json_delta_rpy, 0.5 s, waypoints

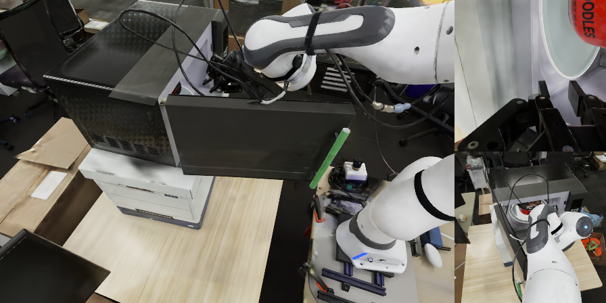R 590 -174 405, 74 4 -67, 67 1 74, 27. Camera 345 390 863, 19 -58 -79, -95 -32 0

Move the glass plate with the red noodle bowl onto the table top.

{"arm": {"position": {"x": 6.2, "y": -6.6, "z": 13.3}, "rotation": {"roll": -0.9, "pitch": -2.2, "yaw": -1.2}}}
